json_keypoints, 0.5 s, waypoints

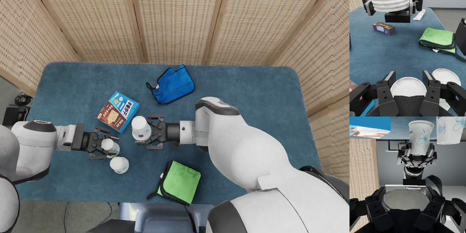R 446 135 173, -8 100 -1, -100 -8 0, 70. L 402 242 96, 4 -87 -50, -100 -6 3, 48. Camera 251 -3 873, 36 1 -93, 8 -100 2
{"right": {"points": [455.1, 15.7, 174.1, 490.7, 138.7, 173.5, 401.4, 131.9, 173.4]}, "left": {"points": [397.0, 346.0, 155.2, 367.7, 239.7, 96.9, 435.6, 244.1, 94.6]}}

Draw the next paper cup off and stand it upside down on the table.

{"right": {"points": [455.3, 15.7, 174.0, 490.9, 138.8, 173.3, 401.5, 132.0, 173.1]}, "left": {"points": [406.3, 349.5, 132.7, 379.6, 243.3, 73.1, 447.4, 248.2, 72.7]}}
